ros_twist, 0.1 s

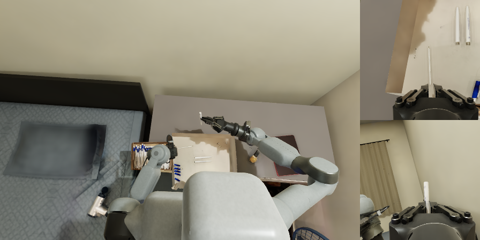R 466 -62 302, 23 96 17, 95 -18 -24, 9. L 353 71 62, 33 -28 -90, -94 -17 -29, 13. Camera 68 44 1289, 36 1 -93, 4 -100 1

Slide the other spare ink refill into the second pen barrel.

right_twist: {linear: {x: 0.000, y: 0.000, z: 0.000}, angular: {x: 0.00, y: 0.00, z: 0.00}}
right_gripper: {position: 0.000}
left_twist: {linear: {x: 0.001, y: -0.005, z: -0.021}, angular: {x: -0.03, y: 0.04, z: 0.00}}
left_gripper: {position: 0.013}
